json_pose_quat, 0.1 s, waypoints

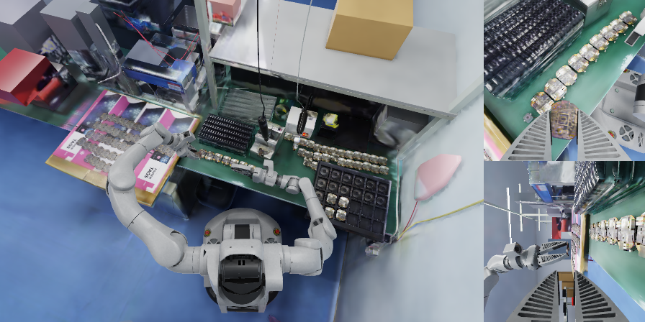R 521 44 118, 30 95 0, 1 -1 -100, 24. L 599 258 124, 16 -38 -91, -92 -39 0, 42. Camera -105 -6 1406, 46 0 -89, 0 -100 -1
{"right": {"position": [0.521, 0.044, 0.118], "rotation": [0.697, -0.701, 0.106, -0.112], "gripper": 0.024}, "left": {"position": [0.599, 0.258, 0.124], "rotation": [0.115, 0.816, -0.538, 0.175], "gripper": 0.042}}

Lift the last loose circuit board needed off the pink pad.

{"right": {"position": [0.521, 0.043, 0.118], "rotation": [0.699, -0.699, 0.105, -0.110], "gripper": 0.025}, "left": {"position": [0.556, 0.153, 0.130], "rotation": [0.124, 0.796, -0.568, 0.167], "gripper": 0.036}}
